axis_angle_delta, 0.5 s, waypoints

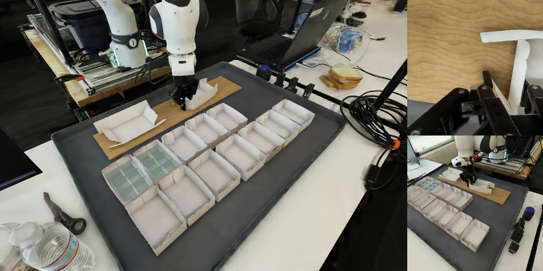R 424 -9 10, -2 1 -100, -18 98 1, 29. Camera 919 -362 469, -52 47 -72, 66 75 1

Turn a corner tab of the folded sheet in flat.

position: -0.4 0.7 0.2; rotation: -0.02 -0.06 -1.00 10.1; gripper: 0.0
